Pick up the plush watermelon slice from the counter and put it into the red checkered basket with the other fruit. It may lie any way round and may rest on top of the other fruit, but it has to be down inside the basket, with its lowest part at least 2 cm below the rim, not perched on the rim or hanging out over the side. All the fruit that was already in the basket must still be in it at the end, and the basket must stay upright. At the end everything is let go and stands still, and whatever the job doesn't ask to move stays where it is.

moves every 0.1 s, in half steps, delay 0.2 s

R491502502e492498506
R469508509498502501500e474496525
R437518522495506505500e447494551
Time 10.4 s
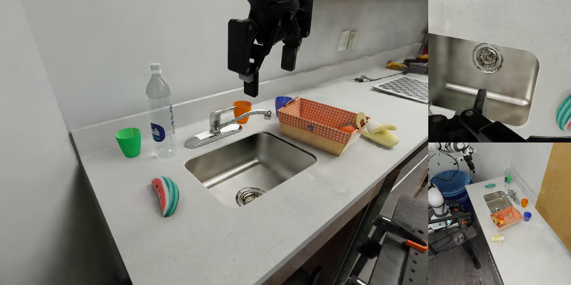C531 R519529338511597522428523434088e621444276

R395530537490510508500e413496582
R360550553488514509500e380502616
R334572570483516510500e354516640
R322594583481520510500e338536657
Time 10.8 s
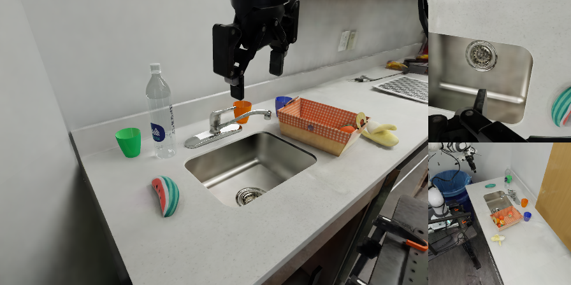C531 R513531339509598519426519436088e616444282

R318616591481524510500e332558662
R325630590483526510500e338578657
R340632586483526510500e354592647
R363622577486526509500e378596625
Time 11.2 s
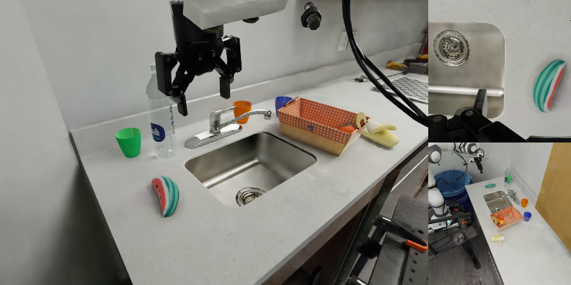C531 R491545349504599509419509442088e597448300

R390600565488522507500e402588600
R419568549492516506500e433568568
R445532532497510505500e462542540
R466504521501506504500
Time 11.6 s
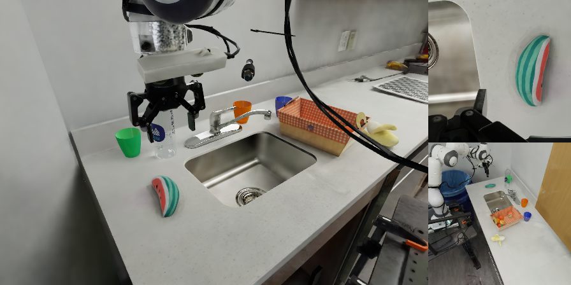C531 R474564358502600500413502451088e580458317

R478490513
R486486509
R490488508
R494492509
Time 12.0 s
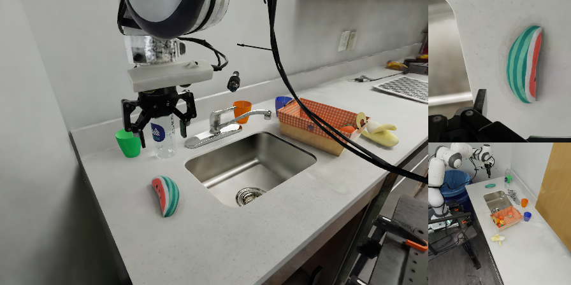C531 R470568360500600498411499454088e576463321

R496494509
R499498506
R499500504
hold
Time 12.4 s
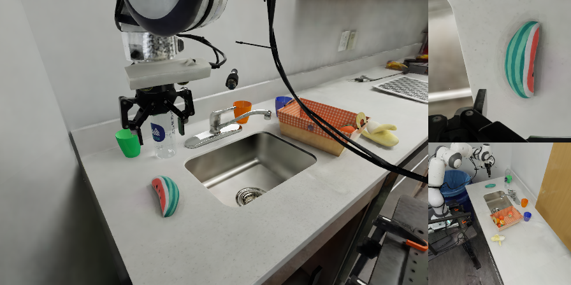C531 R469566361500600500411500455088e576463321

hold
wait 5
R495528505
R488558509500502500500
R487560511
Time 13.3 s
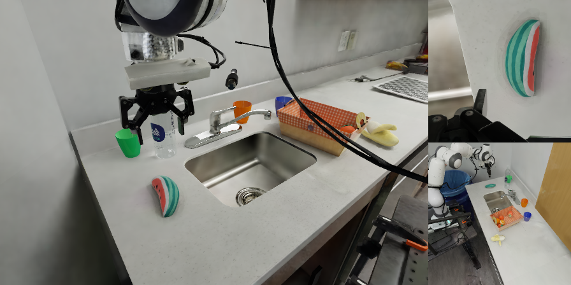C531 R469567361500600500411500455088e576463321

R485576511500504500500
R488582509
R489586510502506500500
R490592508
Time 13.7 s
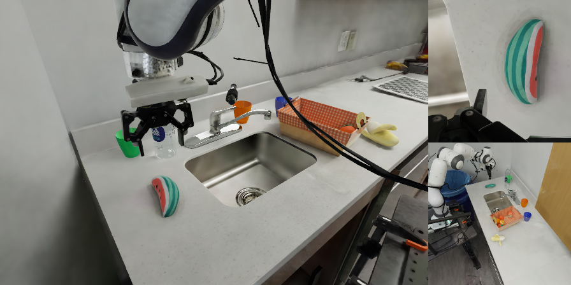C531 R468576362500600499410500456088e573467324

R492596506
R493590504
R495562503
R495552503
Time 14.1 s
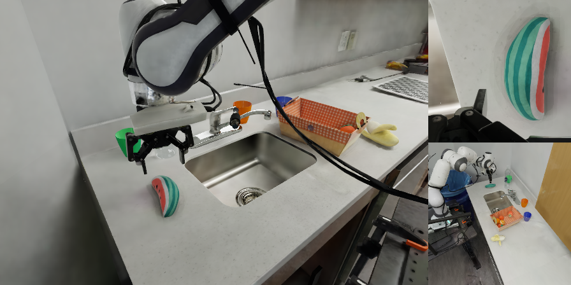C531 R467589363500600499410500457088e569472327

R495542505
R495540505
R495538505
R497528505
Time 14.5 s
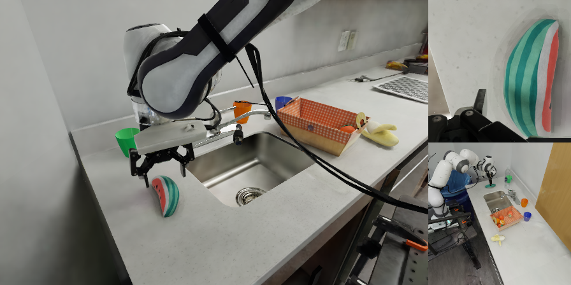C531 R467598363500600498409499458088e567476329

R497524505
R497520505
R497520505
R497522505
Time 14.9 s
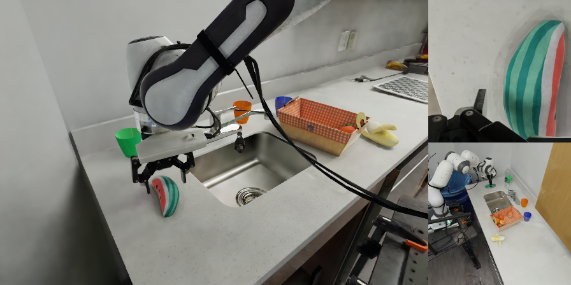C531 R467603363500600498409499458088e565479330

R497522505
R497522505
R496514507
R496508507
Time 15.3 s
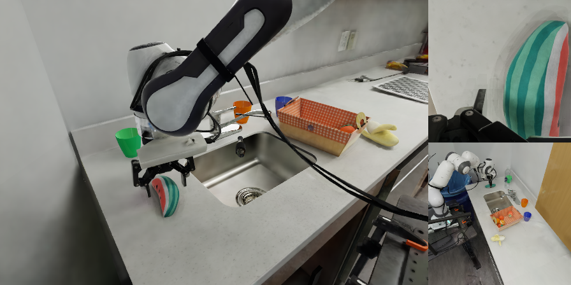C531 R467605362500600498409499458088e565480331

R496504507
R497502505
R499502506
hold
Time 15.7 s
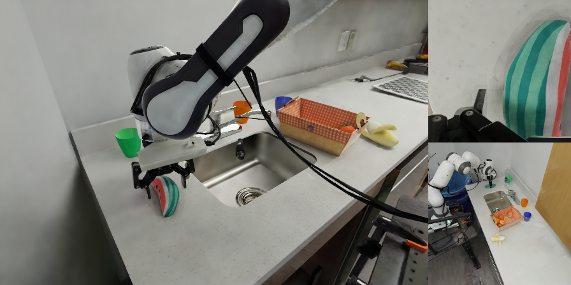C531 R467607363500600498409499458088e564481331

hold
hold
hold
hold
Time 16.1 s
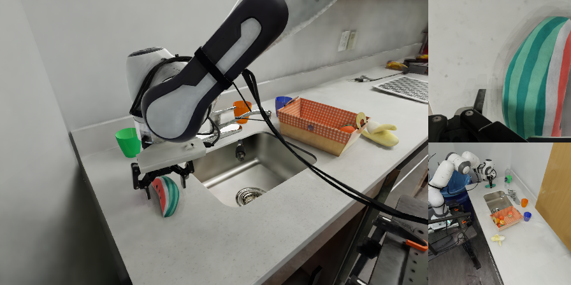C531 R466607363500600500409500458088e563481330

hold
hold
R502498499
R502496499
R502496499
R502498499
R502498499
R502498499
R502498499
R502498499
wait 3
R503500497
R503500497
R503500497498500500460
R503500497498500500460
R503500497498500500460
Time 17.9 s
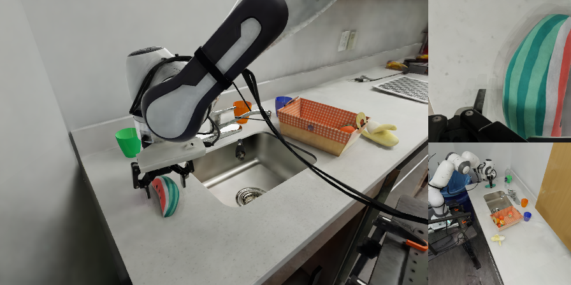C531 R466607364500600501409500458086e563481330

R503500497498500500460
R502498499498500500460
R500498498500500500460
R500498498498500500460
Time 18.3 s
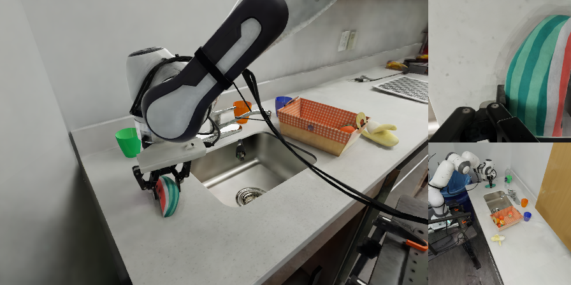C531 R466607364500600500409500458052e563481330

R501500496498500500460
R500500498500500500460
R500500498500500500460
hold
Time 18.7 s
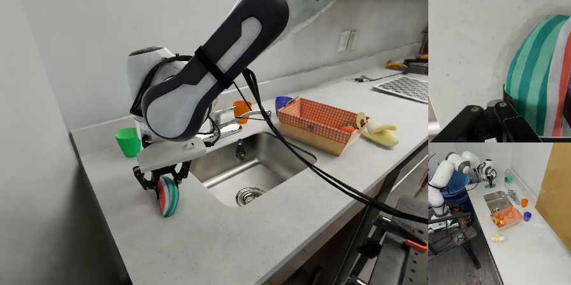C531 R466607363500600500409500458046e563481330

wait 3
R503466503
R507430504
R524390510
R541362516
R568356526500502498490
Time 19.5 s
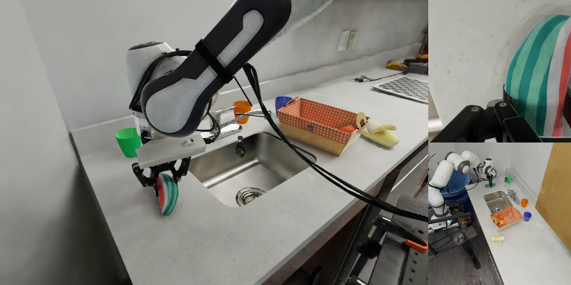C531 R466603364499600500409499458046e565478329

R587362533499506498490
R605380541499508498490
R617394546499510498490
R611418545500510498490
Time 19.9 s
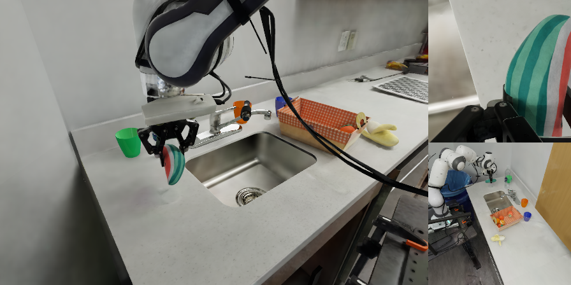C531 R473582368499600500408499461046e574467326

R601434540500510498490
R591446534500508498490
R565464521
R562468525500506498490
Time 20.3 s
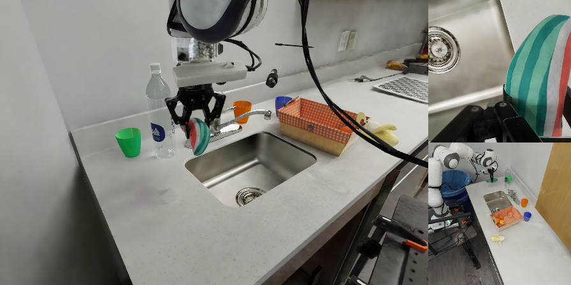C531 R489569376499600500405499467046e585458321

R564470532500506500490
R574466542498508500490
R562470535500506500490
R563470539500506500490
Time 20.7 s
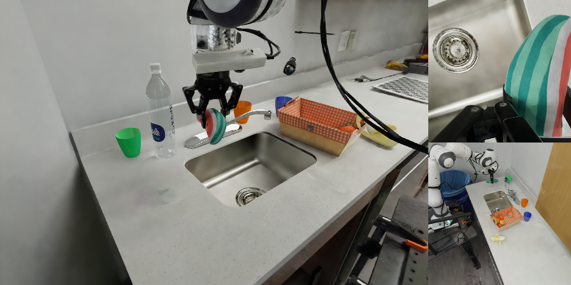C531 R498565380500600500404500472046e591454318

R565472538500508500490
R574470544500510500490
R559474537500506500490
R563476539500506500490
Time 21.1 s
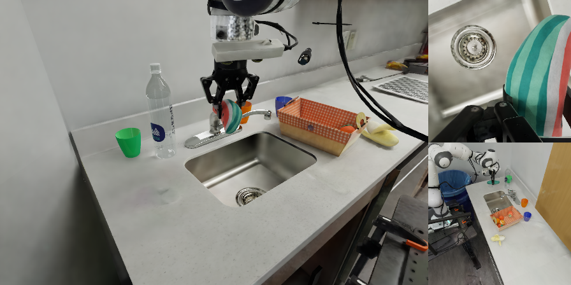C531 R508562386500600500403500477046e595451316

R565478540500508500490
R573478548500510500490
R557482538498506500490
R560482541498506500490
